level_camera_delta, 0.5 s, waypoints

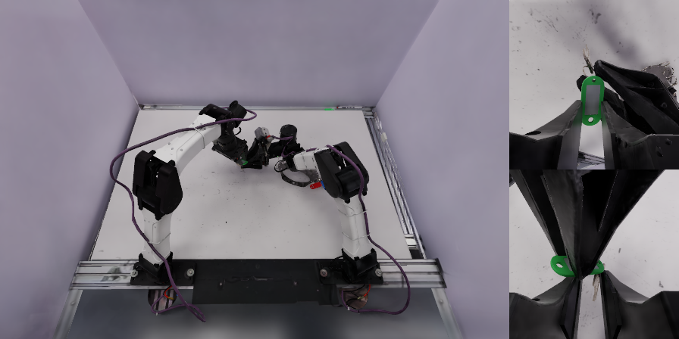R -40 749 484, -97 2 -24, -24 2 97, 16. L -47 720 475, 9 98 16, 55 -18 82, 21. Camera 854, 0 86 52, 100 0 0

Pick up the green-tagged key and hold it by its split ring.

R505496506502503500499 L501500500500501499479
